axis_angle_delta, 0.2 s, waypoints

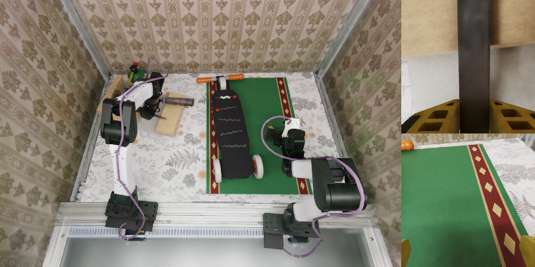R 377 -287 82, 90 -2 -43, -2 -100 -1, 93. L 434 329 46, 10 35 -93, 98 -22 2, 21. Camera -149 -9 938, 48 7 -87, 10 -99 -3

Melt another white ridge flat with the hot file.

right position: 0.0 0.0 0.0; rotation: 0.61 -0.52 -0.59 0.1
left position: -0.5 0.0 -2.1; rotation: 0.04 1.00 0.00 2.9; gripper: 0.0
